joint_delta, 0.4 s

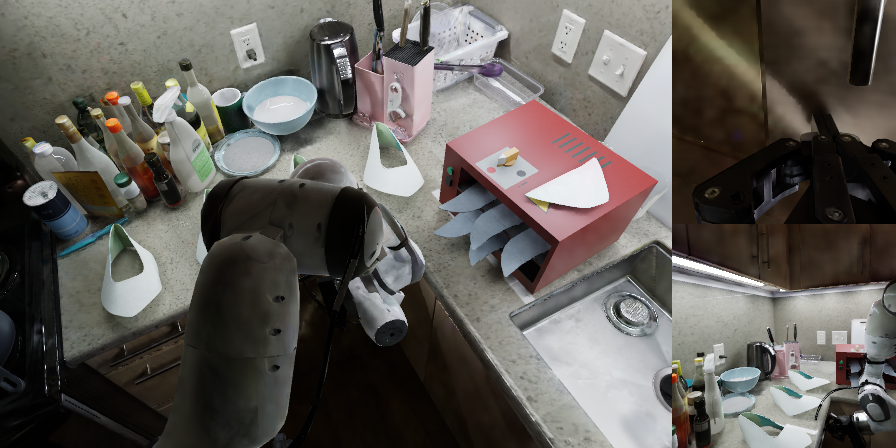R joints -9 54 -5 -116 140 123 -79, 625 -55 -109, 81 35 -47, 42 20 88, 1. Camera -11 -174 862, 60 13 -79, 8 -99 -10

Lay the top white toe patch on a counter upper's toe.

R485473473433465484505501
